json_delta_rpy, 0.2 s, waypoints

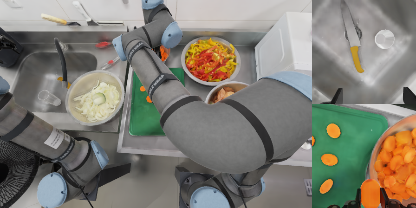R 635 -52 365, 0 0 -100, 97 26 0, 30. L 573 712 408, 0 0 -100, -67 74 0, 88. Camera 152 -118 1020, 32 7 -94, 8 -100 -5

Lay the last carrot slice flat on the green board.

{"right": {"position": {"x": -3.3, "y": 0.0, "z": 4.4}, "rotation": {"roll": 0.0, "pitch": -0.1, "yaw": 0.0}, "grip": 0.01}, "left": {"position": {"x": 0.0, "y": -0.1, "z": -0.1}, "rotation": {"roll": 0.1, "pitch": -0.1, "yaw": 0.0}}}
